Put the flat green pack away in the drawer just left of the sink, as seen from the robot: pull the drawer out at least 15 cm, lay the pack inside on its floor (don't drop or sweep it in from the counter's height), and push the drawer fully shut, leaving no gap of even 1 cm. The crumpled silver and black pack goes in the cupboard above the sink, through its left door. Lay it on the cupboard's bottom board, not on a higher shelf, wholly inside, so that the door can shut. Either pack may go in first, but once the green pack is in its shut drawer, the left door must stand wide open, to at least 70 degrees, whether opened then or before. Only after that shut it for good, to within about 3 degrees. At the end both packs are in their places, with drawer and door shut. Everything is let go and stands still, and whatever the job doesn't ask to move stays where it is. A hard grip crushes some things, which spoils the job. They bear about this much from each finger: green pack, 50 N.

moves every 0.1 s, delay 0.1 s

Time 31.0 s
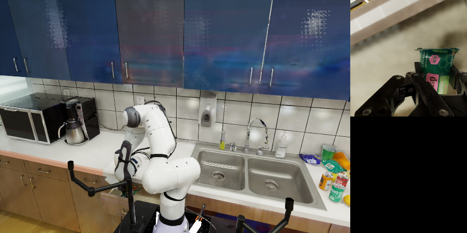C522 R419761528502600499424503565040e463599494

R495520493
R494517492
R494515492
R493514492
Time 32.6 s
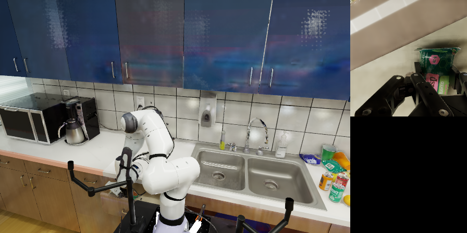C522 R417770527500600500425500566039e459606496

R500498498
R501498498
R501498498
R501498499
R500497499
R500497500
R500497500
R501497500
R501497501
R501497500500500500520
R501497500500500499520
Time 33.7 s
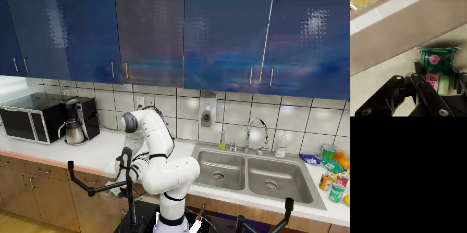C522 R417770526500600500425500566039e459606496

R501496500500500499520
R501494500500500499514
R501483499500500499506
R501472498
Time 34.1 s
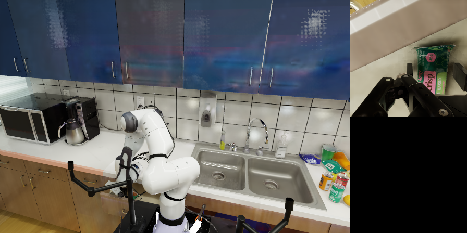C522 R417768526499600500425499566059e460603495

R501453496500498498500
R502437493500497497500
R501427486502494495500
R500422480503491493500
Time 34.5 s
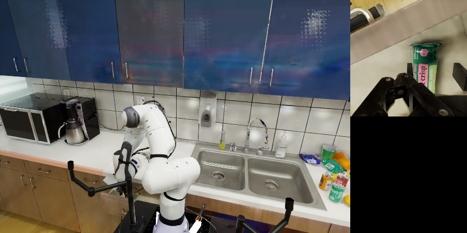C522 R415754526500600502424499564059e463594489

R498432469506486490500
R495443461507482488500
R492463456509479487500
R490477456510479486500
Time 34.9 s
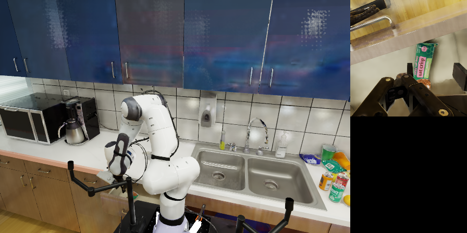C522 R412736516508599508414503552059e464580476

R489492461512480486500
R488502465514481486500
R487517473516486488500
R487529479517490489500
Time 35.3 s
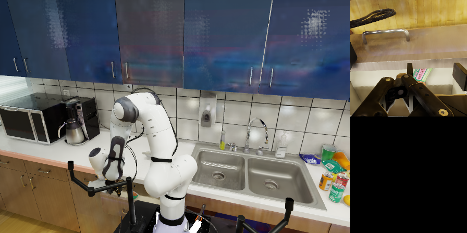C522 R409734502518596523407510534059e458577466

R487534487515493491500
R488545498512496493500
R487552508511498495500
R487559514510499496500
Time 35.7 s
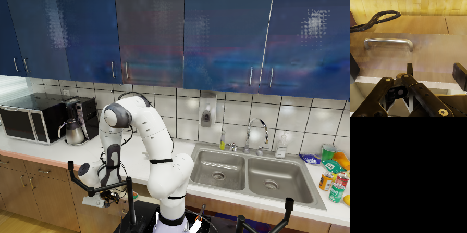C522 R408742496524590536406512530059e448582461

R488548514508499497500
R489547516506499498500
R490545518505499498500
R494534531505499498500
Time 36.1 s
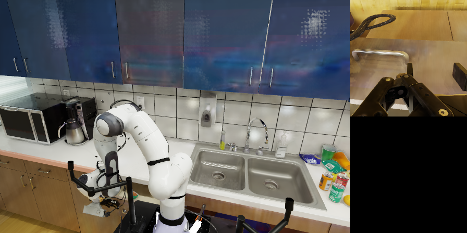C522 R408754498526588540406513531059e440591463

R499526543506499497500
R500518544506499497500
R502513548508498496500
R504510553510498494500
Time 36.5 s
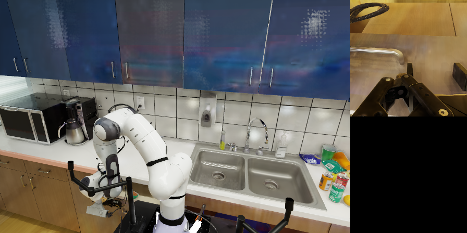C522 R409758506527586544406514532059e437596465

R505509554511499494500
R507508559512499493500
R508508562513499493500
R507508561513498493500
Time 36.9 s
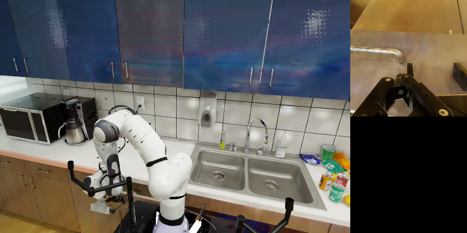C522 R413758518532581550407516533059e436599467

R508508562513498493500
R508508563514499492500
R507508561513499492500
R507508562514499492500
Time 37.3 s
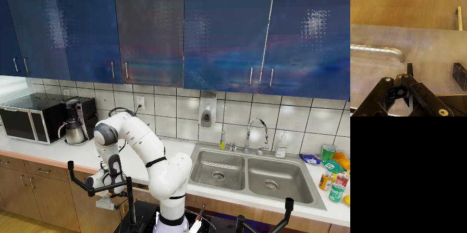C522 R417758532536573557408518535059e434604469

R508508562514498492500
R507508561512498493500
R507508559510498494500
R503508545507498496500
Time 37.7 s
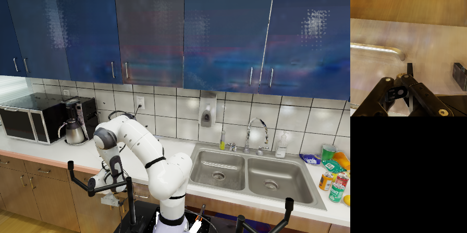C522 R421758545541565564409520537059e433608471

R499508532505497497500
R491493502503497498500
R485478480503497498500
R481463462503498498500
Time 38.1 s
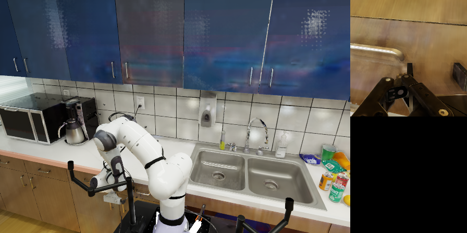C522 R421757548541563566409520537059e432608470

R479452444502498498500
R486461453
R495473469
R503487486
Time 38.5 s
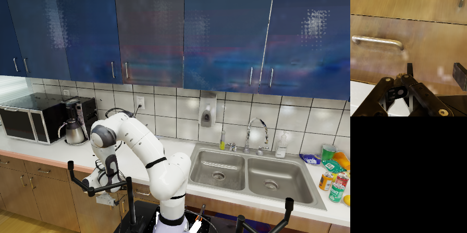C522 R413746536539562568408519535059e433601464

R507497496
R506501499
R503502500
hold
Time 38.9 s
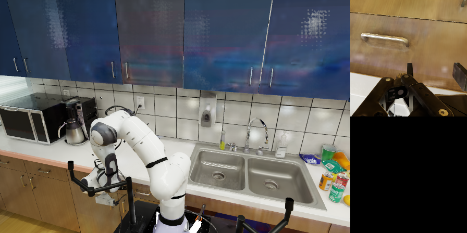C522 R415745534540562567409520536059e434598462

R498501502
R498501502
R498501502
R497501502
R497501502
R497501502
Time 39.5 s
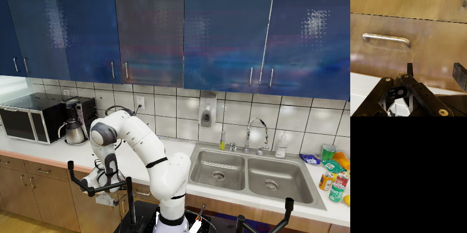C522 R416745534541562567409520536059e434598462

R498501502
R499502501
R500502501
R500502501
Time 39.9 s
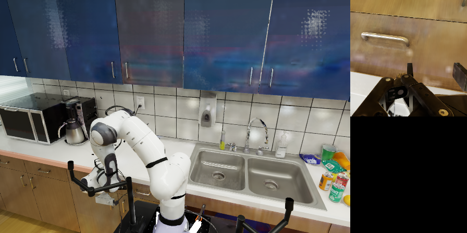C522 R415745535541562567409521536059e434599462

hold
hold
hold
hold
hold
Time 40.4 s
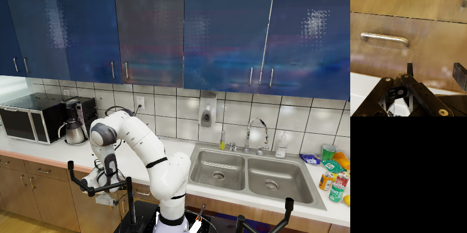C522 R415745535541562567409521536059e434599463

hold
R514483494494505500480
R529465488488509501480
R543448486483512501483
R552435484481512503492
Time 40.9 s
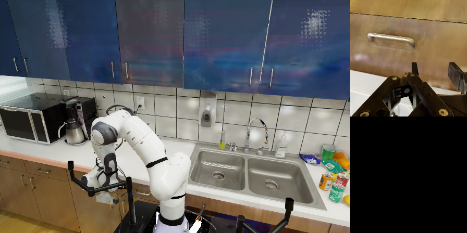C522 R420741534547565560412525541039e438594464

R557430484481511505500
R543447484486507505500
R544450483488506506500
R547452485489506506500
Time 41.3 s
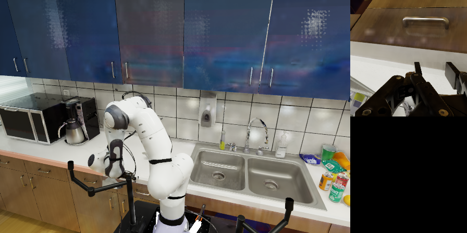C522 R434725535551573544417530547040e454579464

R553449488489506506500
R558445495490506507500
R561443500491506508500
R562443503493505509500
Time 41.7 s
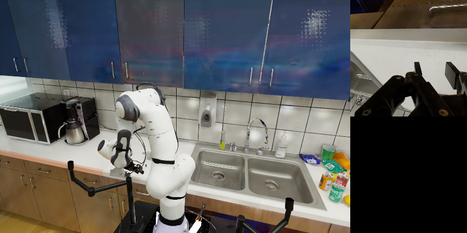C522 R449712536552579533420532550040e469569460

R561445504494504509500
R560447506496504509500
R559449506497503509500
R558450507498503509500
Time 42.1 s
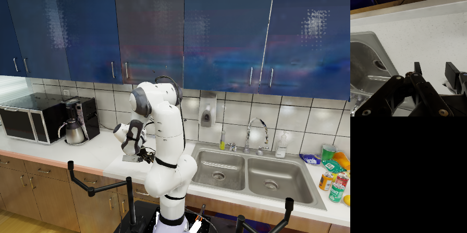C522 R468696542549583525421530553040e485562452

R558450507498502508500
R557450506499502508500
R557450505500502508500
R556449504501501507500
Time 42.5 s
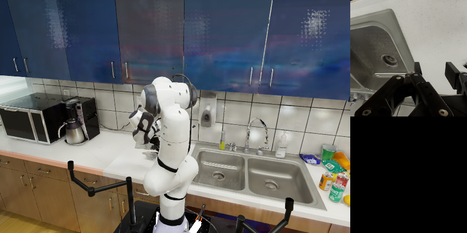C522 R486682548544587522421526555040e498559443

R556449503501501507500
R555448501502500507500
R555447501503500507500
R554445501505499507500
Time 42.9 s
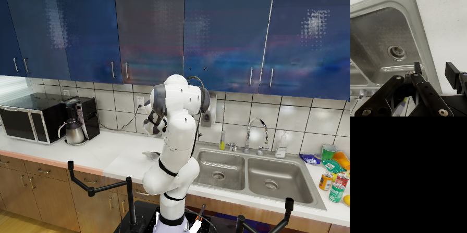C522 R504668551539589523420521556040e507559432

R554444501506498507500
R552443498508497507500
R552442496509496506500
R550441493510496505500
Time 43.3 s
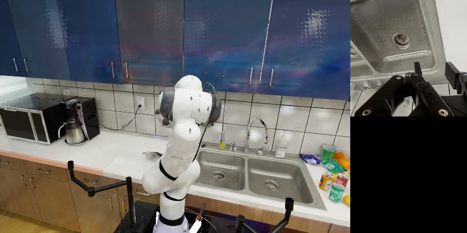C522 R521651553534589530418512556040e515562419

R549441492511496504500
R548441490511496502500
R548441489511496501500
R548440488512496499500
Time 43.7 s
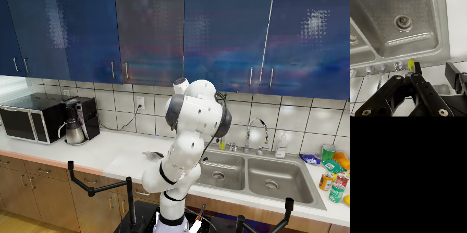C522 R536634552530587540416504554040e520566407

R549440487512496497500
R549440487512496496500
R550440487512497495500
R549440487513497494500
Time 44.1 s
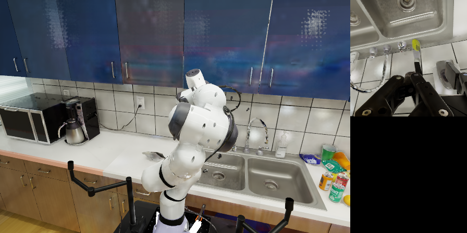C522 R551616548530581551414500551040e522571397

R549440487513497493500
R549440487514497493500
R549439488514497492500
R549439489514497492500
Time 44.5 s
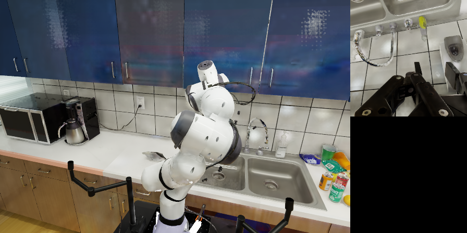C522 R566598544533572561413498549040e524576390

R550439490514497492500
R551440492514497491500
R552441495514498491500
R554443500514498491500
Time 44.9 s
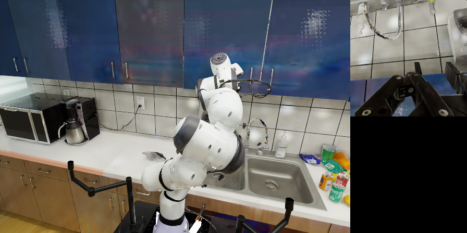C522 R582580540537561570412498547040e526579387

R555445505514497491500
R550454514512497492500
R543465519510497494500
R534475523508498495500
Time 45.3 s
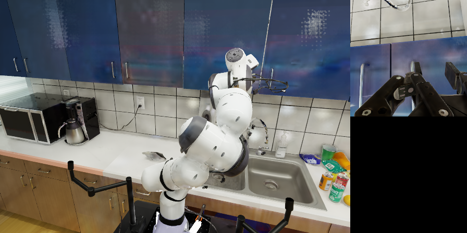C522 R597566539539549578411498545040e530580388

R522483520505499496500
R517489521504500496500
R515492521503500496500
R515494521502500496500
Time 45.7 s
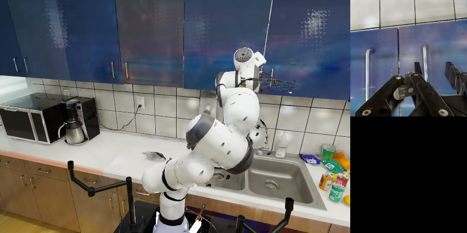C522 R603563543538545581410498544040e534580392

R514496520502500496500
R510495516502500497500
R507496515502500497500
R506497514501500497500
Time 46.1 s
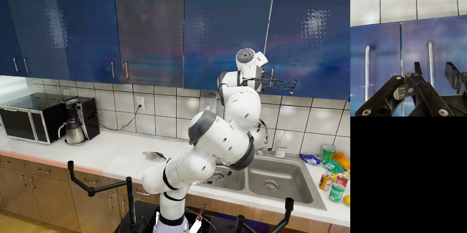C522 R606563546539544581410498544040e536579395

R506498515
R506499515
R506499515
R505499515
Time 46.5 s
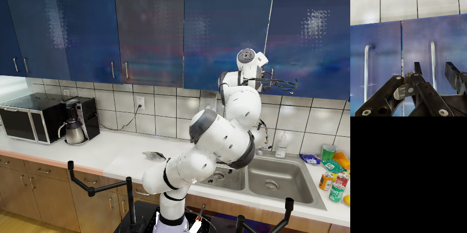C522 R608564548539544581410499544040e537578396

R504498512
R503497510
R502496509
R501496508
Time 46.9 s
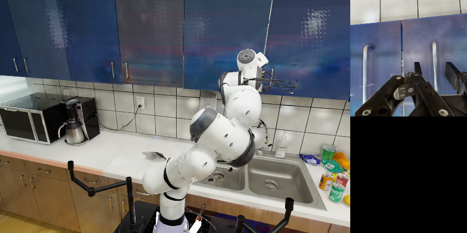C522 R608564549539544581410499544040e537578398

R501497508
R501498507
R501499505
R501499503
